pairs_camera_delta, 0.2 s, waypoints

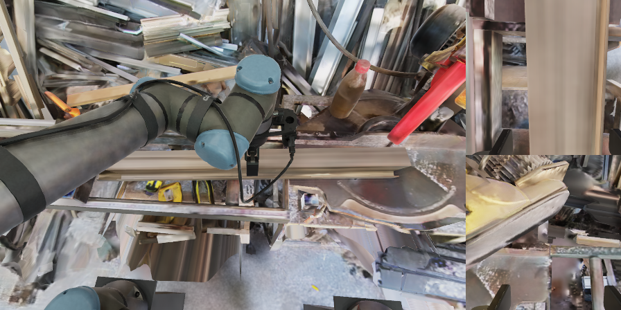R 711 -84 395, 6 -1 100, 100 2 -6, 87. L 49 7 699, 4 47 88, -1 88 -47, 88. Camera 752, -4 -47 -88

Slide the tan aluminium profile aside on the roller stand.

L: position x=+0 y=+3 z=+5 rotation rx=+0.1 ry=-0.2 rz=+0.2 grip=-40
